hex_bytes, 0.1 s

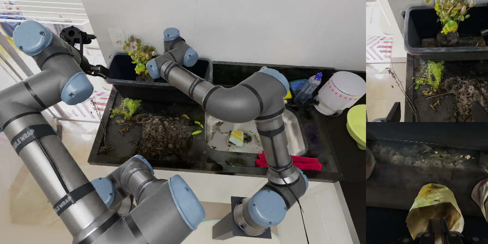R -46 859 803, -1 100 -3, 100 1 4, 12. L -323 550 555, 2 86 50, 100 3 -9, 88. Camera 993, 1 84 54, 100 -1 0

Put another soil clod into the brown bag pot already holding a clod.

800800800800800800E11800800800800800800000
